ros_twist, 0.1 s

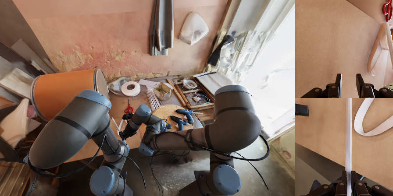R 259 246 122, -13 49 -87, 39 -78 -49, 11. L 315 466 75, 28 -62 -73, 28 -68 68, 28. Camera -104 74 911, 69 0 -72, -1 -100 -1

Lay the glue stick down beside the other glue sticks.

right_twist: {linear: {x: 0.000, y: 0.000, z: 0.000}, angular: {x: 0.00, y: 0.00, z: 0.00}}
right_gripper: {position: 0.000}
left_twist: {linear: {x: 0.042, y: -0.303, z: 0.096}, angular: {x: -0.91, y: 0.00, z: 0.43}}
left_gripper: {position: 0.028}
